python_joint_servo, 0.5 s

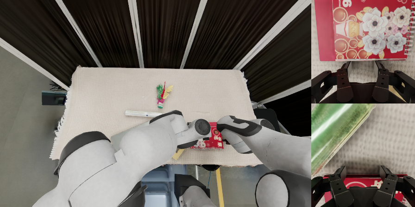R joints -7 17 -16 -148 27 162 -10, 385 -441 14, 2 6 -100, -99 -11 -2, 65. L joints -30 33 -20 -121 20 154 -25, 363 -210 19, 1 -6 -100, -100 -10 -1, 45. Camera 259 -1 859, 34 3 -94, 8 -100 0
right.servo_j([-0.128, 0.296, -0.278, -2.579, 0.474, 2.819, -0.174])
right.gripper.move(0.065)
left.servo_j([-0.520, 0.568, -0.356, -2.112, 0.347, 2.683, -0.438])
left.gripper.move(0.045)

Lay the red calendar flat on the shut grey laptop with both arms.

right.servo_j([-0.076, 0.141, -0.312, -2.635, 0.365, 2.680, -0.049])
left.servo_j([-0.441, 0.479, -0.443, -2.165, 0.279, 2.702, -0.387])
